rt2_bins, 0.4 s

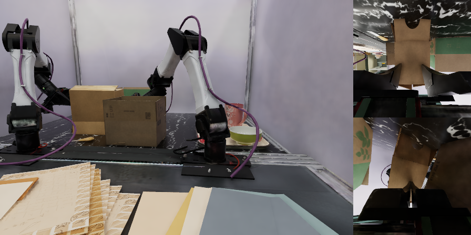R 292 86 116, -17 82 -55, -89 -37 -28, 0. L 282 324 131, 2 -69 -72, 100 3 0, 60. Camera -557 -257 250, 97 12 -20, 12 -99 0

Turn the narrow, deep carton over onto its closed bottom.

0 125 126 147 133 121 130 255 125 126 161 125 105 129 75
